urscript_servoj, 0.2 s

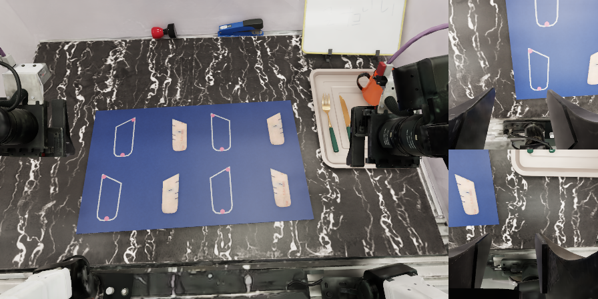R joints 13 68 73 -69 6 11, 236 -262 206, 46 -1 -89, 0 -100 1, 54. L joints 10 71 74 -64 5 8, 253 341 203, 48 0 -88, 1 -100 0, 60. Camera 2 -1 702, 44 2 -90, 2 -100 -1
servoj([0.2238, 1.1902, 1.2805, -1.1957, 0.1016, 0.1917]) # right
rq_move(103) # right
servoj([0.1787, 1.2321, 1.2835, -1.1167, 0.0815, 0.1355]) # left
rq_move(86) # left

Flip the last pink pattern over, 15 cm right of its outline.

servoj([0.2262, 1.1802, 1.2832, -1.1804, 0.0953, 0.1870]) # right
